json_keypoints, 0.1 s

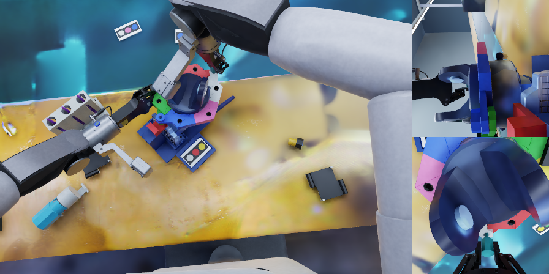R 512 -26 139, 11 -11 -99, 79 62 2, 17. L 477 112 119, 58 -80 -11, -5 10 -99, 14. Camera 151 -13 854, 25 3 -97, -9 -99 -6
{"right": {"points": [498.9, -13.5, 257.5, 497.9, -37.9, 138.5, 527.1, -15.0, 139.4]}, "left": {"points": [406.9, 209.0, 132.0, 476.0, 114.1, 101.7, 477.8, 110.8, 135.4]}}

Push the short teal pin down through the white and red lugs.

{"right": {"points": [496.9, -13.0, 248.4, 502.1, -32.1, 129.7, 517.8, -19.7, 130.0]}, "left": {"points": [407.3, 208.0, 133.4, 476.5, 112.2, 110.7, 477.6, 110.3, 130.6]}}
